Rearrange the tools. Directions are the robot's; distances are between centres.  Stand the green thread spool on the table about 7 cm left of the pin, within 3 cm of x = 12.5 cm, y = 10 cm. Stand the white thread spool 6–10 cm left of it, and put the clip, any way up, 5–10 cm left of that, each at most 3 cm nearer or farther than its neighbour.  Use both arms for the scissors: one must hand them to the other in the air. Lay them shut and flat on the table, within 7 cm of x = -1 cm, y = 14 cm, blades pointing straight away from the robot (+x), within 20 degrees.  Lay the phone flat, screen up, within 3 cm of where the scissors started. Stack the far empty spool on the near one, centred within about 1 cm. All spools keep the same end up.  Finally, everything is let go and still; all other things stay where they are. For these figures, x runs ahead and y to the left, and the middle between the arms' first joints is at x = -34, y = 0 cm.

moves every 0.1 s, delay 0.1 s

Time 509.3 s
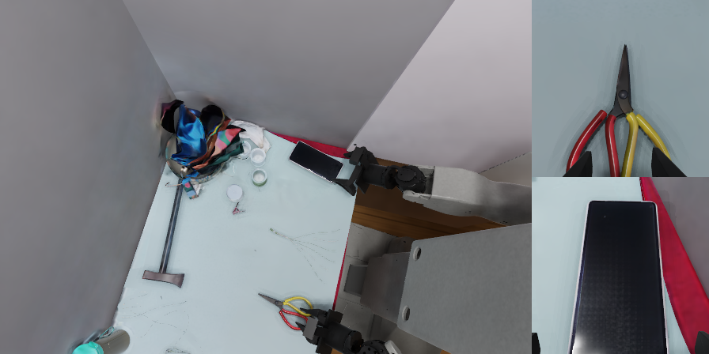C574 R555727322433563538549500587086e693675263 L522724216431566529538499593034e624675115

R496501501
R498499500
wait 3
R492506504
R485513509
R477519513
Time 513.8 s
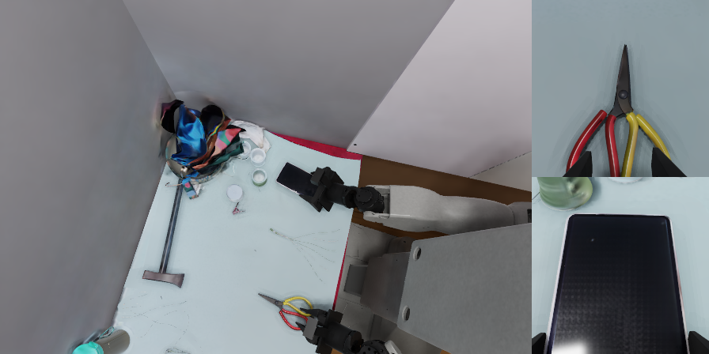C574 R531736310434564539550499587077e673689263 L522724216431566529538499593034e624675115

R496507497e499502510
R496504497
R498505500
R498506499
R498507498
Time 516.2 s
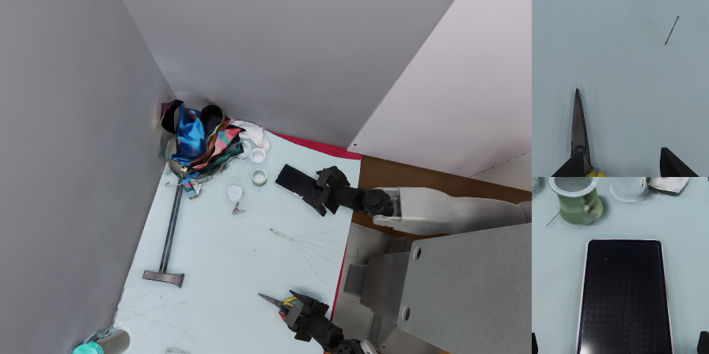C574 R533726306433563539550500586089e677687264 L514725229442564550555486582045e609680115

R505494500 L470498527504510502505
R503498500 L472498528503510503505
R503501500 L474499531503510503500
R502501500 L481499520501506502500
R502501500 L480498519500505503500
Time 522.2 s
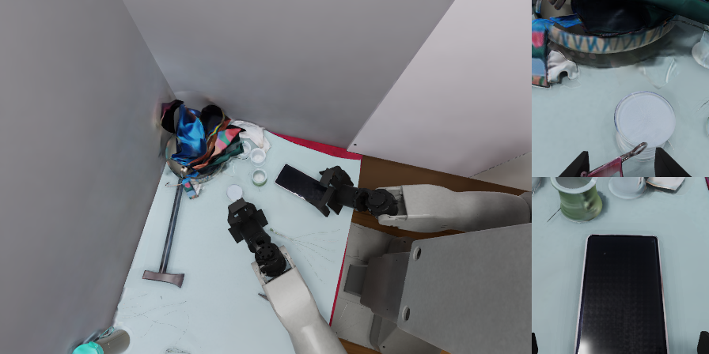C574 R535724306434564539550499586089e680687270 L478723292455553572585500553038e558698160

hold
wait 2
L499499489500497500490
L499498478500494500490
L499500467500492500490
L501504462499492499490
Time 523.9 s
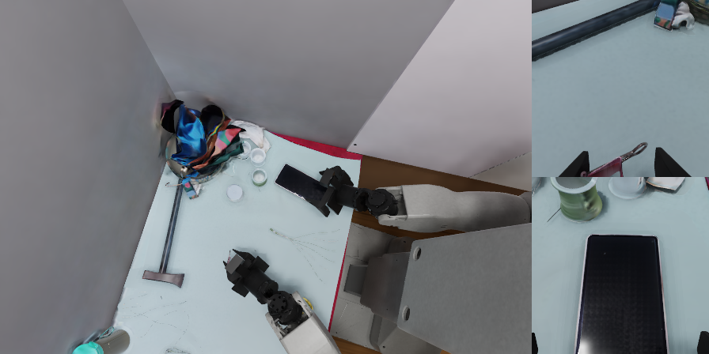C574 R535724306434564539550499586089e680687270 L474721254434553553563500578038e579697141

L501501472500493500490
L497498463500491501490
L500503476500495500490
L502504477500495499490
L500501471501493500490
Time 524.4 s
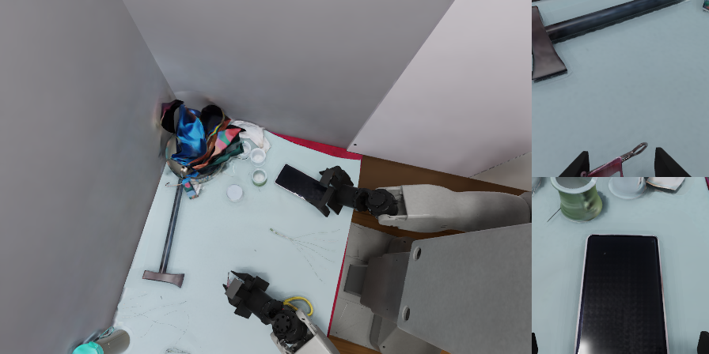C574 R535724306434564539550499586089e680687270 L474723240430554546555500584038e586695135

L496498463500491501490
L501504476499495500490
L502504478500495499490e516498497
L499501472501493500490e519497497
L497501463501491500490
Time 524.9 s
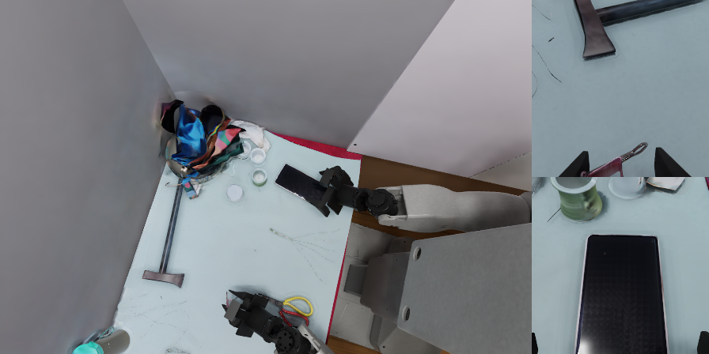C574 R535724306434564539550499586089e680687270 L473722226424554537544501590038e592693131

L502504479501495499490
L502509481501495500490
L500511476501494500490
L498514470500493500490
L500512480499495499490
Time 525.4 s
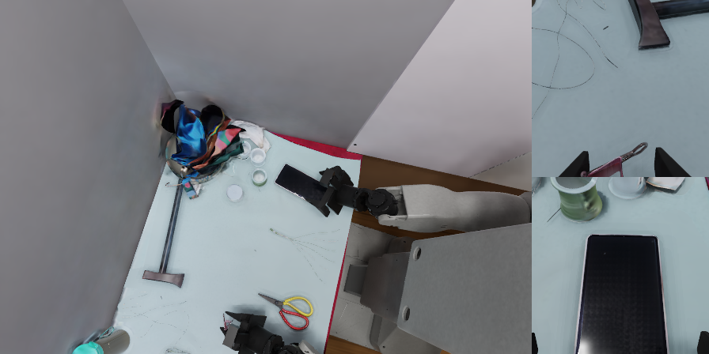C574 R535724306434564539550499586089e680687270 L472724212420553529534500594038e599691129

L501516493
L501518500
L500518500
L499515500
L498511500
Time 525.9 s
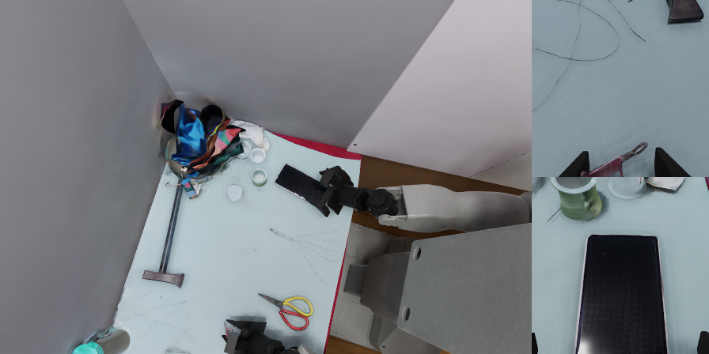C574 R535724306434564539550499586089e680687270 L472732208420555525530500595038e601691129

L499509501
L500506502
L499505502
L499506502
L498508501
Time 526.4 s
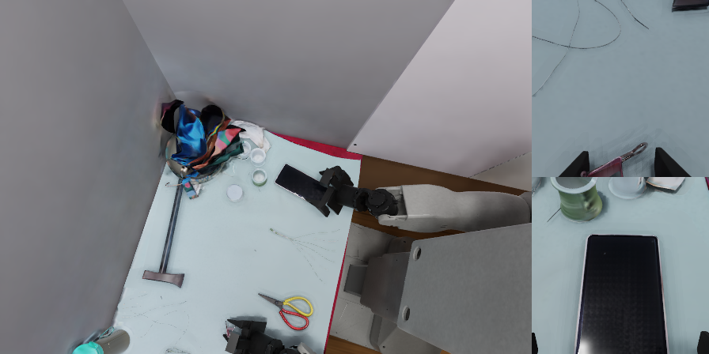C574 R535724306434564539550499586089e680687270 L472736207420555525530500595038e601691129

L498507502
L498503502501500501514e502503506
L498499503501500501514e502503506
L499500503501500501513
L498500501
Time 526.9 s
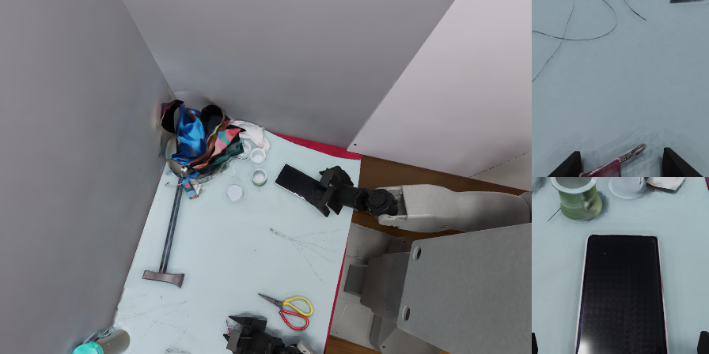C574 R535724306434564539550499586089e680687270 L473738208420554526531500595048e602691130

hold
hold
hold
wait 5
L504491499
L508482497
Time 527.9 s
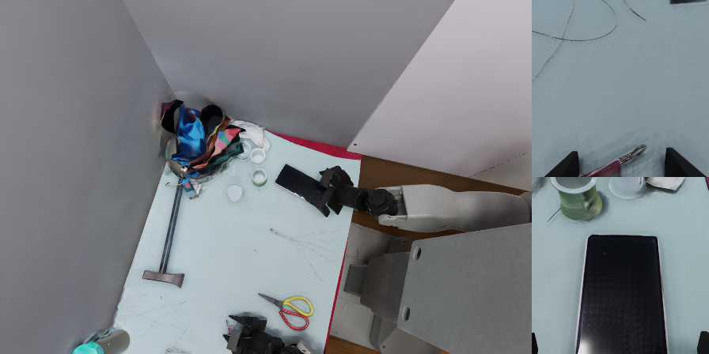C574 R535724306434564539550499586089e680687270 L472738208420554526531500595049e602691130

L515467501500501499500
L521460505500503498500
L517472520500507499505
L509486531499509500505
L505497536498509498500
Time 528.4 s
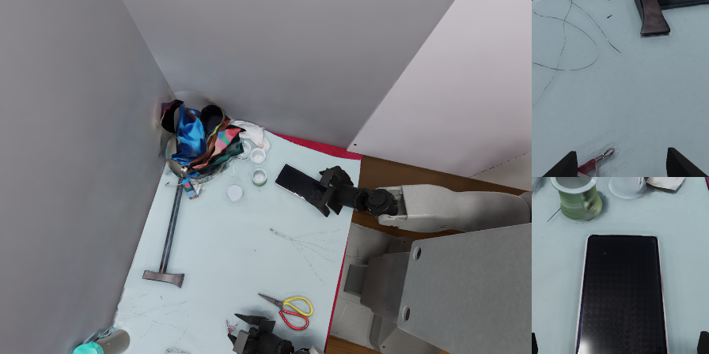C574 R535724306434564539550499586089e680687270 L478724213422554531536498593052e604690128

L499494522499506500500
L497493521500506501500
L500497528499507500500e487507510
L503499538499510499500e483508514
L499496525500506499500
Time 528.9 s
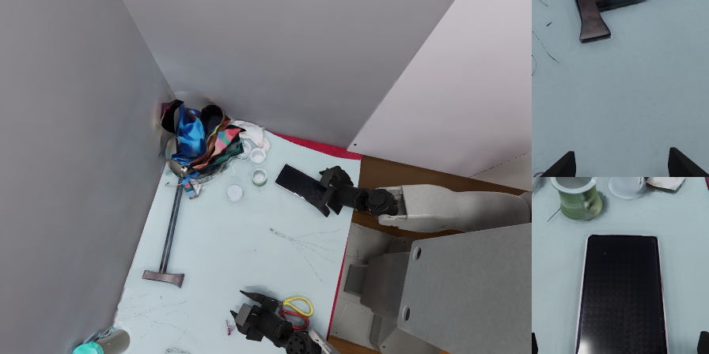C574 R535724306434564539550499586089e680687270 L480723228427555541548499587053e598692130

L498495523499505500507
L500497528498507500507
L503498538499510499500
L498495524500506500500
L497495522500505500500
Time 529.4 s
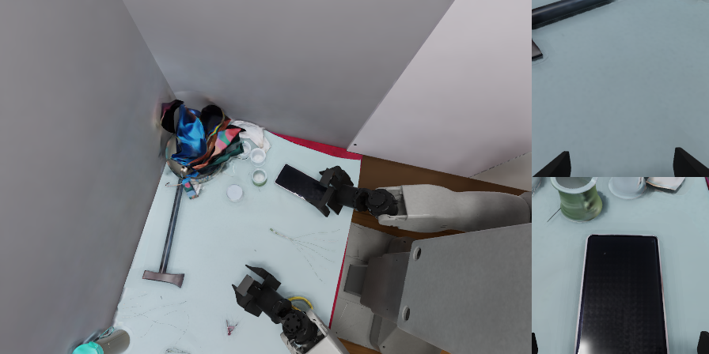C574 R535724306434564539550499586089e680687270 L482722244434556550560499580059e590695136

L499497528499507500500
L503499537499509499500
L499495525500506500500
L498495523499505500507e477501507
L500498528498507499507e473500509
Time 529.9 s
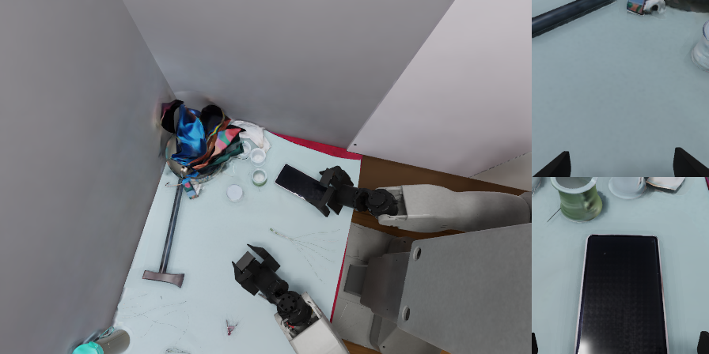C574 R535724306434564539550499586089e680687270 L482720257440557557568499573060e581697141

L501498537499510499505
L496494522500506500500
L496495522499505500500
L501497530499507500500
L505500539499510499500
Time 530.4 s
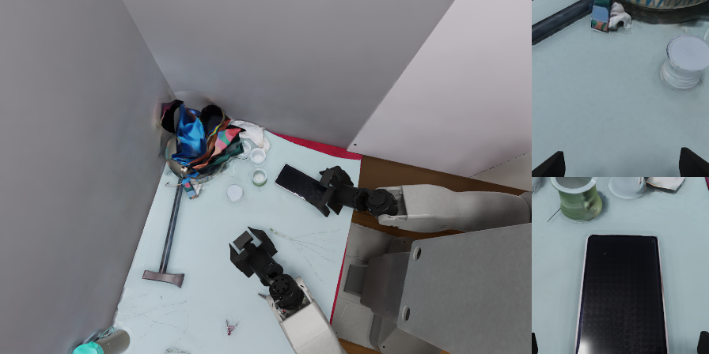C574 R535724306434564539550499586089e680687270 L482719270448558563577500564066e570697146

L500495526500506500500e476498510
L495495520499504500507e476497509
L495499519499504500507
L496501521499505500500
L499500520499505500500
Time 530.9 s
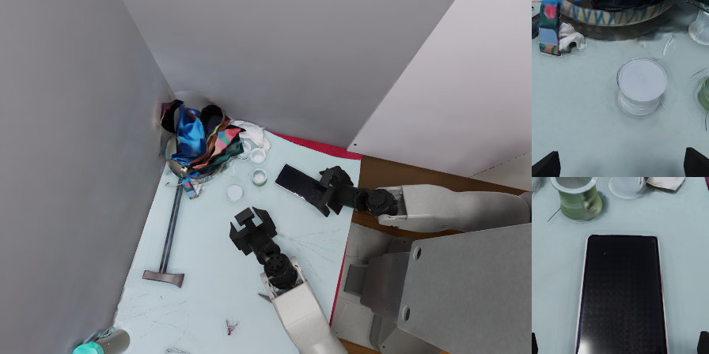C574 R535724306434564539550499586089e680687270 L483719284456559568584499555071e561697153

L500499517500504500500
L498500509
L498502506e487496501
L499505506e487496500
L496504505
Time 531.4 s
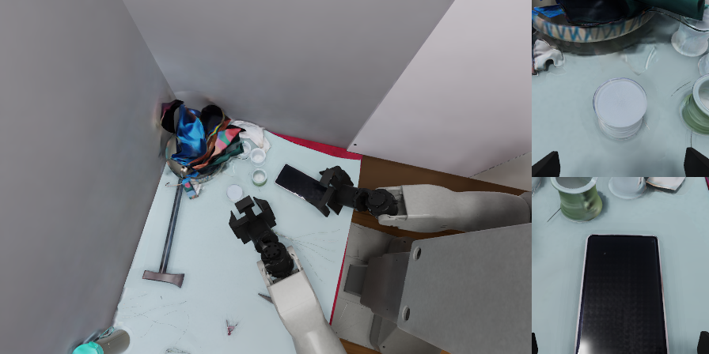C574 R535724306434564539550499586089e680687270 L485720291460559570586498550072e556696157

L491503501
L493504503
L496504505
L498502504e491497501
L500500502e491496498
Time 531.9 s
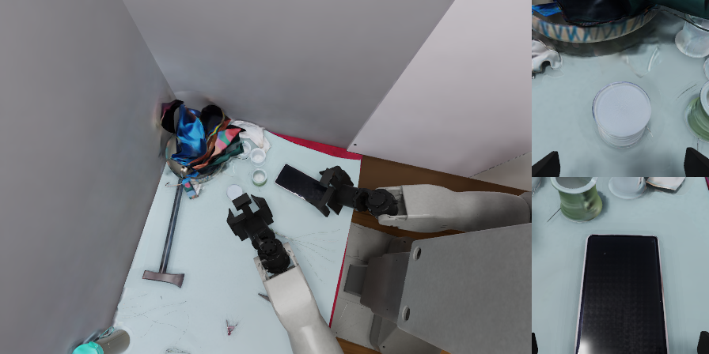C574 R535724306434564539550499586089e680687270 L482722293460559570586499551072e553696159

hold
L496500496
L497500497
L498500498
L498500498
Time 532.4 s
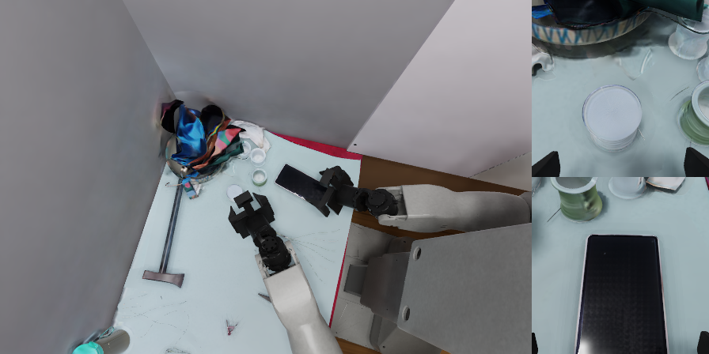C574 R535724306434564539550499586089e680687270 L483722294460559570586498550072e551695158

L499500498
hold
hold
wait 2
L495506507499498500500
L491512513499496500500
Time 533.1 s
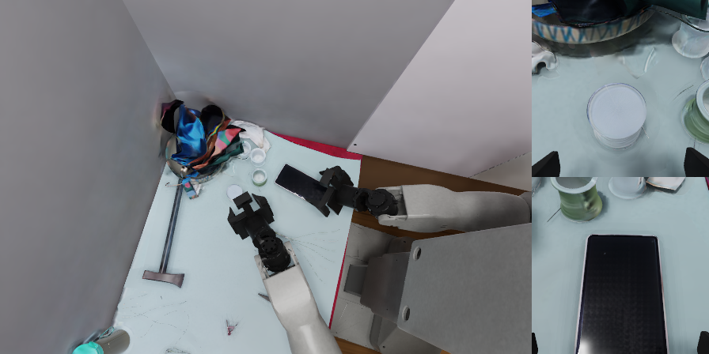C574 R535724306434564539550499586089e680687270 L482722294460560569586499551072e551695159

L487518522500494500500
L486519528501494499500
L490516524501496499500
L492511519
L492509516
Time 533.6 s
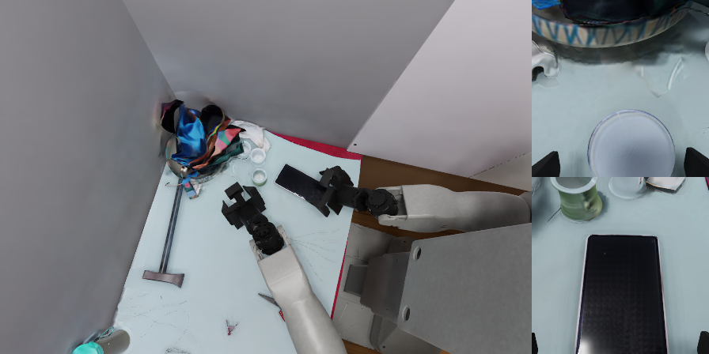C574 R535724306434564539550499586089e680687270 L475731302454560565581499559072e551697170

L494507510499500500460
L499501506500500500460
L503498504500501500460
L503500503500501499460e497499500
L503500503500501500460
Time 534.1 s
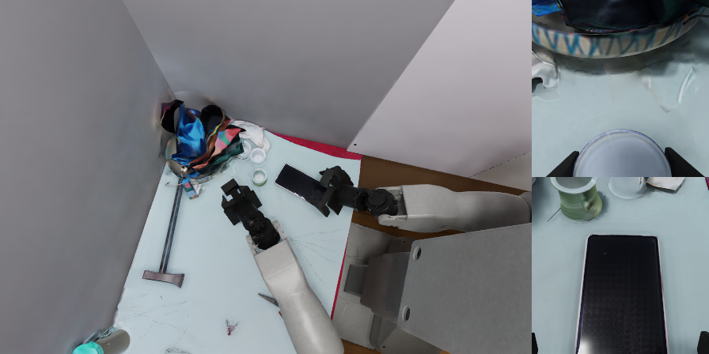C574 R535724306434564539550499586089e680687270 L473733304453560565581500559048e550696174

L502499502500501500460
L500493500
L500487500
L500473500
L499463500
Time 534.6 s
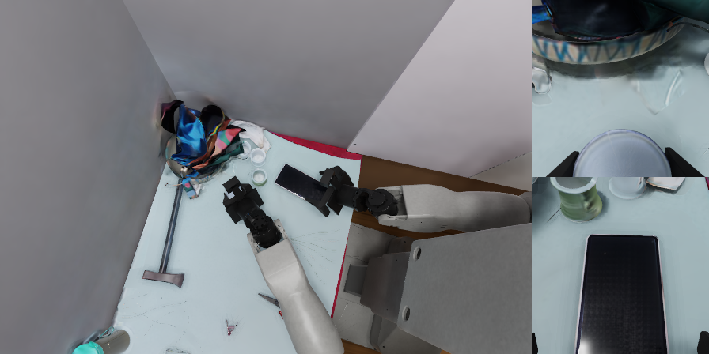C574 R535724306434564539550499586089e680687270 L474730305454561565581499558048e549696174

L499466501
L499475501
L501490500
L502499500e495498497
L501502500e496498497
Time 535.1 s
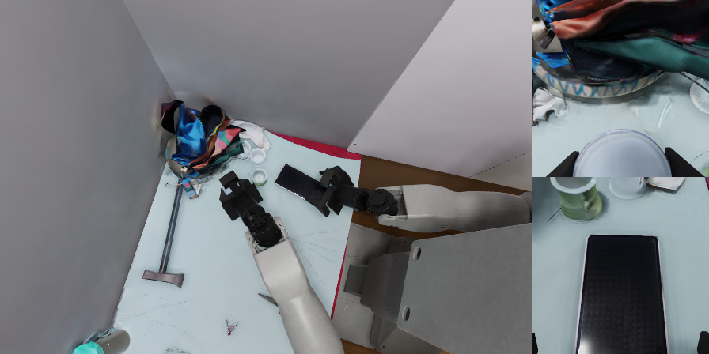C574 R535724306434564539550499586089e680687270 L473718305454560565581499558048e548696174

hold
hold
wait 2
L501499489500496500490
L502499478500493500490
L505500468501491500490
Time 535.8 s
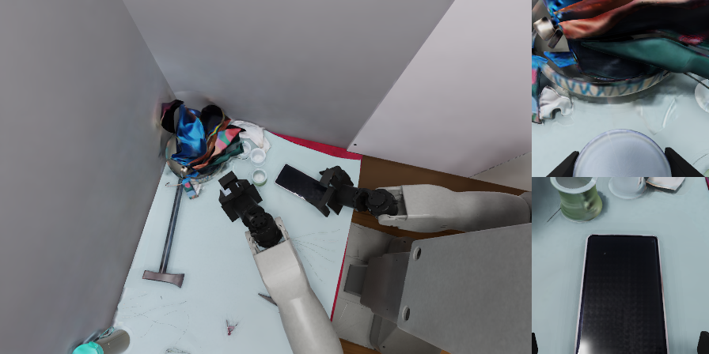C574 R535724306434564539550499586089e680687270 L472716303451559564579500561048e548696172

L511506463500490498490
L512508469499492498490
L511506470499492498490e517502478
L507502466500491499490e515501476
L505499462501490500490
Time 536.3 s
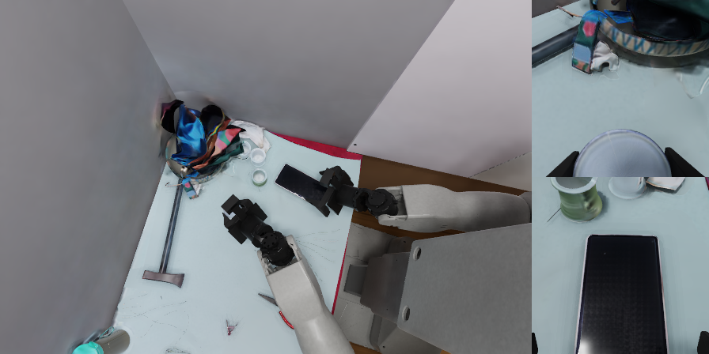C574 R535724306434564539550499586089e680687270 L475717287442560555568499573048e559698164

L504501459500489500490
L511507462500490499490
L512506465500490499490
L510505464500490499490e523500481
L507503462500489499490e523499481
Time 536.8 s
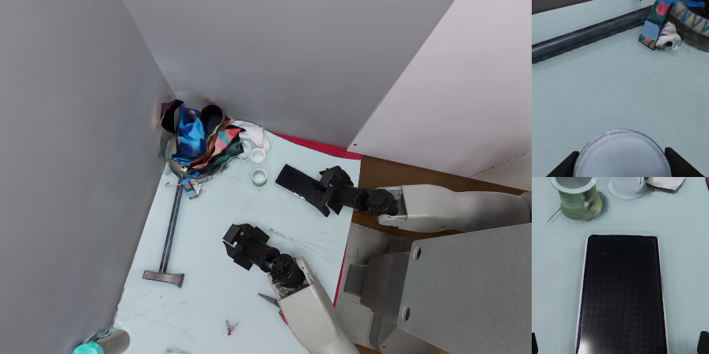C574 R535724306434564539550499586089e680687270 L475716268432559543553500585048e569699155

L506503462500490499490
L506504462500490499490
L509505463500490499490
L509506464501490499490e537501494
L508506463501490499490e539501498
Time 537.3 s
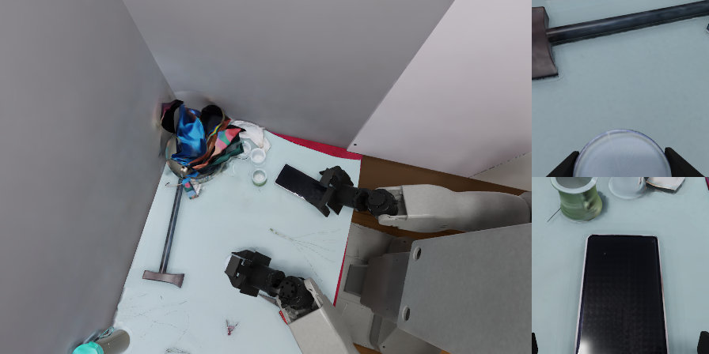C574 R535724306434564539550499586089e680687270 L475716249425559529536500593048e580699147

L509507464500490499490
L511506468501491498490
L508511468501491499490e536499503
L504515467500490500490e537500508
L509520475501492498490
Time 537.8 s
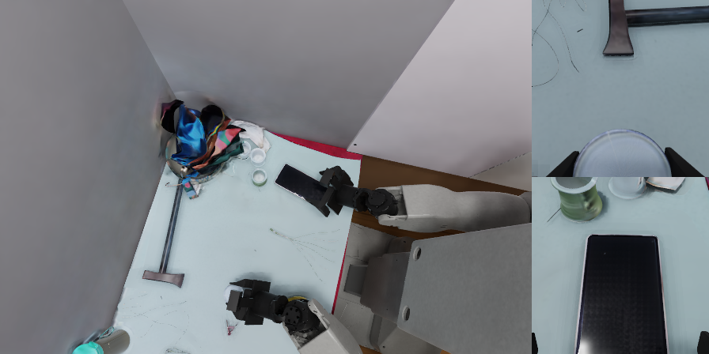C574 R535724306434564539550499586089e680687270 L475717229420558515519501598048e594698145

L511517491502497497490
L505517496e518501510
L502518498e516502514
L503519499
L507518503
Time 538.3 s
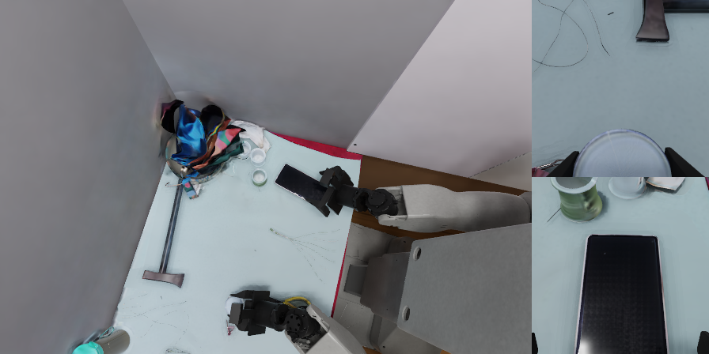C574 R535724306434564539550499586089e680687270 L476724224420558511514500599048e603699149

L504515500
L502511500e509501510
L502507500e510501512
L504508500
L505510502
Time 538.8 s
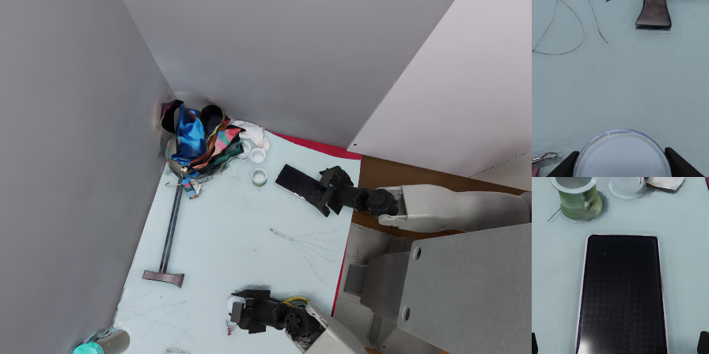C574 R535724306434564539550499586089e680687270 L476729224420558511514499599048e606699152

L504512501
L504510501
L504506502500499499518
L503504501500499500517e505501506
L503503502500500500516
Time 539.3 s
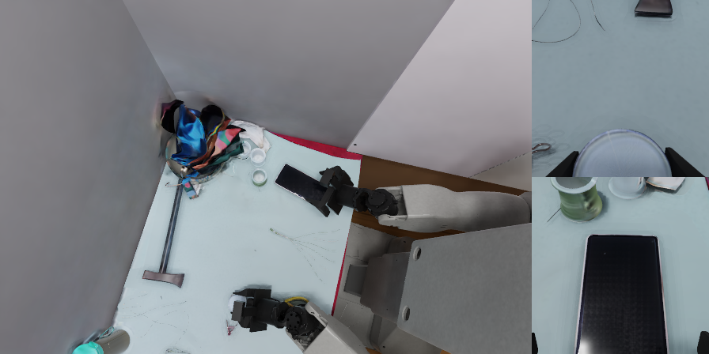C574 R535724306434564539550499586089e680687270 L477732224420559511513499599055e606699152

L503503501
L504504501
L503504501
L502503500
L502502500
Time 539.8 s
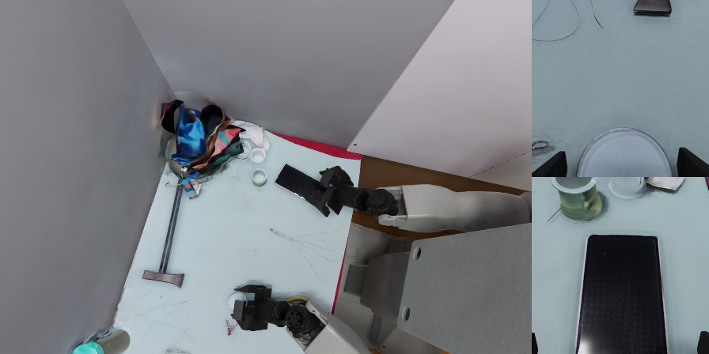C574 R535724306434564539550499586089e680687270 L477732224420559511513499599064e607699153

hold
hold
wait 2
L503491500
L507483500
L516473507501503500500
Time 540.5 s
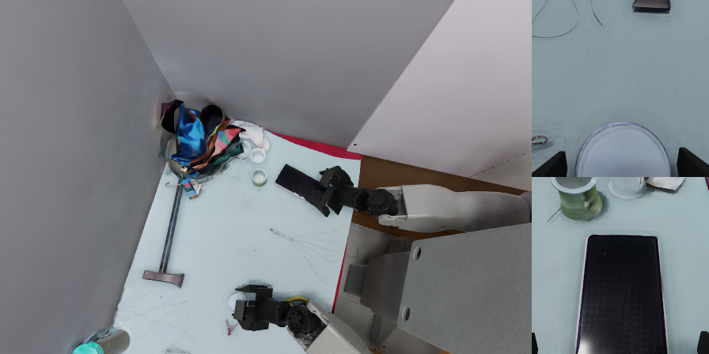C574 R535724306434564539550499586089e680687270 L479731225420559511514499599064e608699153

L521468514500506499500
L518478525500511499500
L511490533500515500500
L504499525499512501500
L500497524498512501500
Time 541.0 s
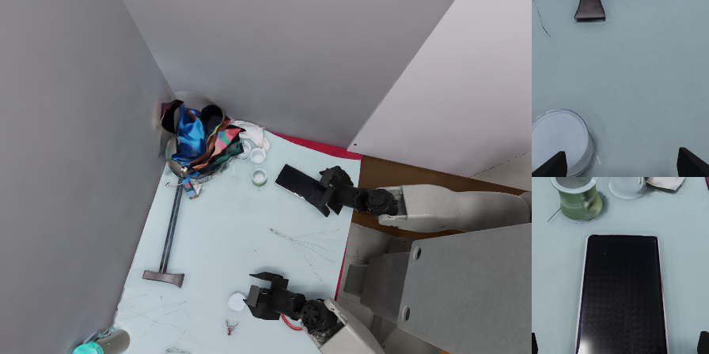C574 R535724306434564539550499586089e680687270 L488722236424560525529497596064e609698150

L502496530499513501500
L502497527499512501500
L501497526499512501500
L502498529498514501500
L500497525498512501500
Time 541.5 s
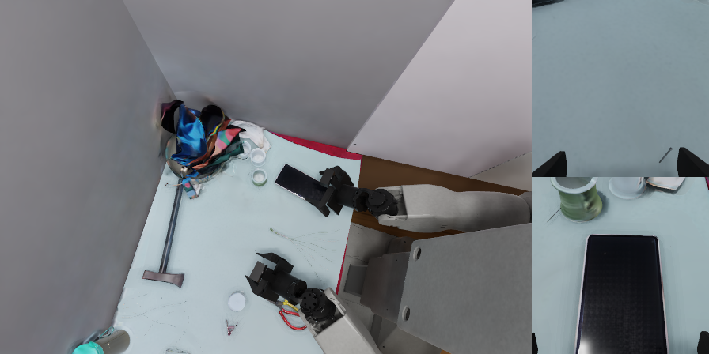C574 R535724306434564539550499586089e680687270 L491721251431560541549497587064e599699148

L499496526499511501505
L501497530499513501505
L501498527499512501500e464498495
L500496526499512502500e462497495
L499496528499513502500
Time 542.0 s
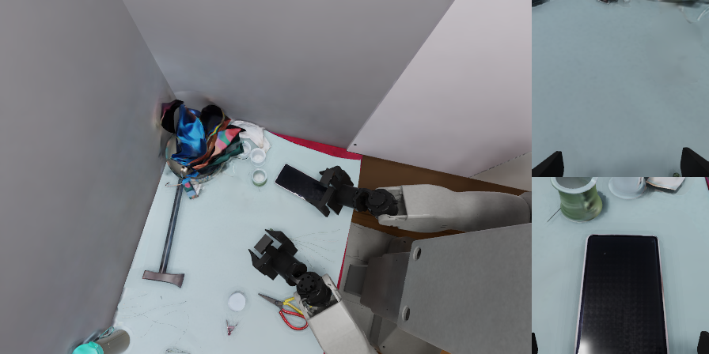C574 R535724306434564539550499586089e680687270 L495720267443560556568497573067e586699147

L497497524499511502500
L498496526499511501500
L501497530499513501500
L501497527499512501500e462495504
L497495526499511502500e459493506
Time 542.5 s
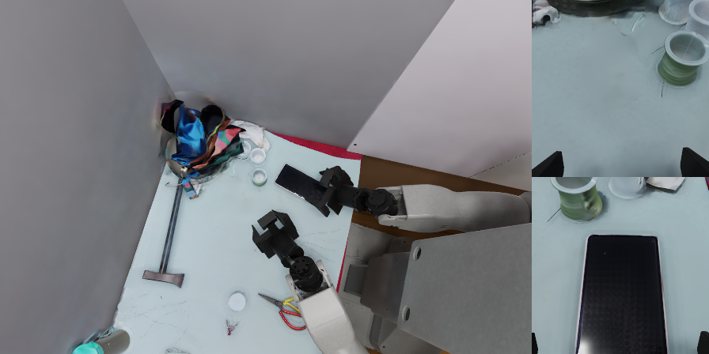C574 R535724306434564539550499586089e680687270 L498720281455560567581496558067e573699149

L497495528499513502500
L496496525499511502500
L495496523499508502505
L496499522500508502505
L499500522500507501500e475494512
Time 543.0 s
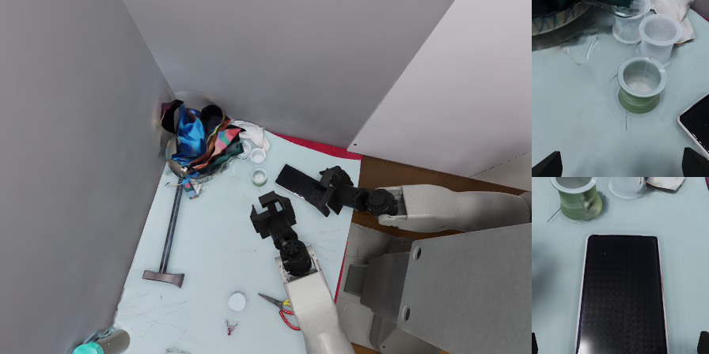C574 R535724306434564539550499586089e680687270 L500719295469560574592498539070e556696154

L497498518500505501500
L494496514500504501500
L495497507
L495500505
L497503506
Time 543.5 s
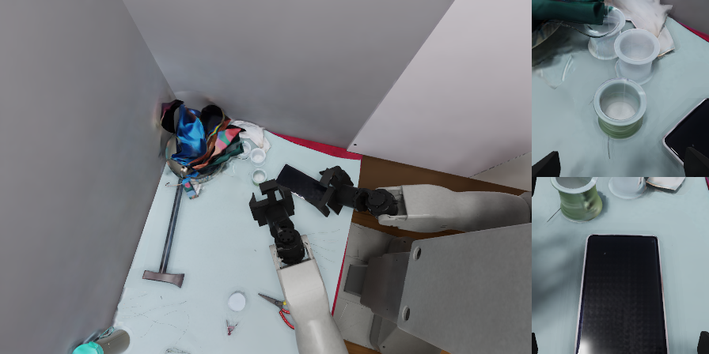C574 R535724306434564539550499586089e680687270 L500719302475560576595498532071e549694158

L498505507e489496504
L497503507e488495503
L492500506
L489501503
L493501502
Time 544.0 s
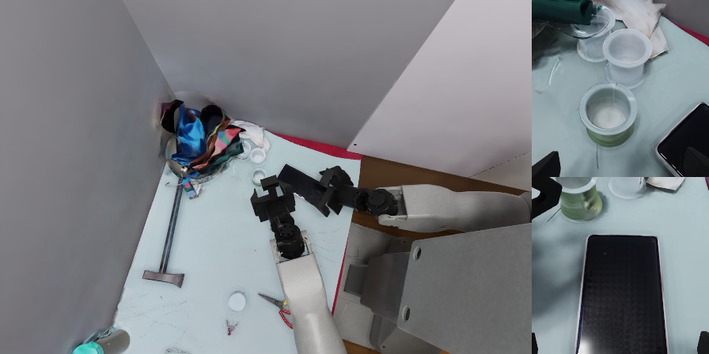C574 R535724306434564539550499586089e680687270 L500722305477560577595498531071e546693160

L497499501
L497498501
L497498500
L497498500
L497498500
L498499500
hold
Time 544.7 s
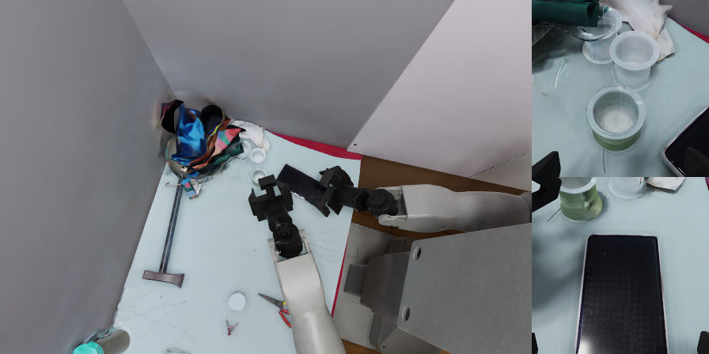C574 R535724306434564539550499586089e680687270 L499722306476560576595498531071e546693161

hold
hold
L497507507500498501500
L494514514500496501500
L493521523500494500500
L494523528500494499500
